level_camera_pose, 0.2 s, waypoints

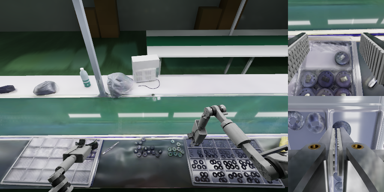R 314 838 445, 1 100 0, 2 0 100, 2. L -335 777 434, 2 61 79, 100 0 -3, 59. Base. Camera 875, 0 68 74, 100 0 0
R579709361501600500502500600002 L416694358502561579600500497059 B500500500

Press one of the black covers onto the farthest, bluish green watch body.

R579710362500600500502500600003 L416694358502561579600500497062
